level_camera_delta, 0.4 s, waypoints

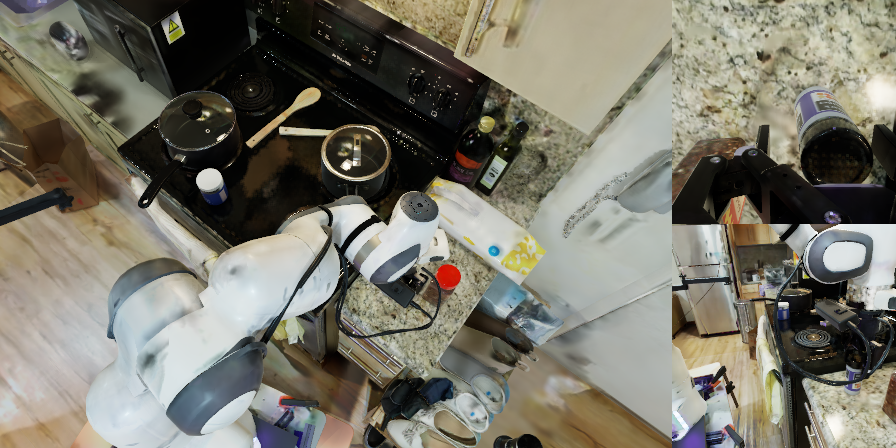R 157 996 355, 1 100 -4, -76 3 65, 76. Camera 1007, 1 89 45, 100 -1 0

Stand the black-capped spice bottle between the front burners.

R498512503505499501499
